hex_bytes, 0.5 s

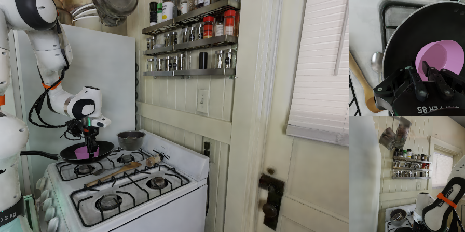R -415 381 911, -12 98 13, -64 -18 75, 23. Camera 475, 1 18 98, 100 -3 0

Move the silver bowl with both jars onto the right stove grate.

7FA7FF800800800800A8E
